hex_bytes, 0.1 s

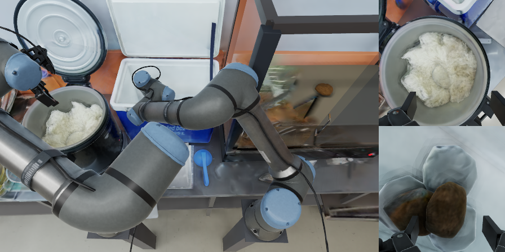R -156 1022 763, 18 97 16, 85 -24 46, 76. L -488 606 519, 1 97 26, 63 20 -75, 87. Camera 1159, 0 84 54, 100 1 0

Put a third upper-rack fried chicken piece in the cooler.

81E80D7377DE7FA81122A80080080080080080000C
